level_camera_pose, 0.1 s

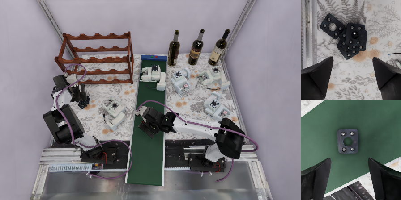R 4 900 313, -42 86 29, 57 0 82, 70. L -449 896 508, -8 83 55, 99 -1 15, 75. Camera 987, 0 88 48, 100 0 0
R501725328458586529557500582070 L388724377492583555599499515075

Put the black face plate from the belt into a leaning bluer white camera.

R498722329454583531556500583069 L388724377492583555599500515075
